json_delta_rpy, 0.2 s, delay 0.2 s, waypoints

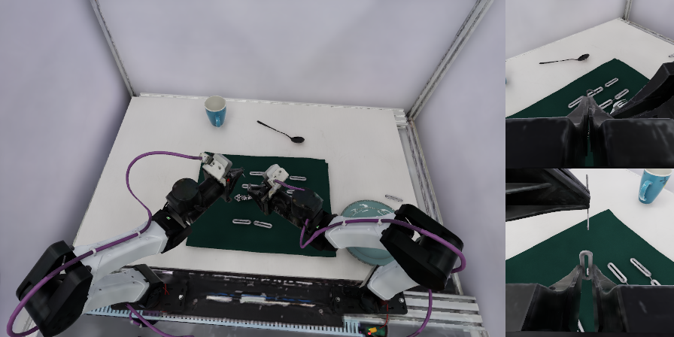R 270 25 151, 63 76 -12, 77 -64 0, 12. L 289 64 220, 77 -64 -2, -64 -77 0, 1. Camera -162 28 930, 55 0 -84, 1 -100 1

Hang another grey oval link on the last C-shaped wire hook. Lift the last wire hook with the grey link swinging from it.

{"right": {"position": {"x": 3.4, "y": 2.0, "z": 25.5}, "rotation": {"roll": 3.9, "pitch": -3.4, "yaw": -0.5}, "grip": 0.06}, "left": {"position": {"x": -0.1, "y": 0.2, "z": 0.3}, "rotation": {"roll": -0.1, "pitch": 0.3, "yaw": -0.3}, "grip": 0.00}}
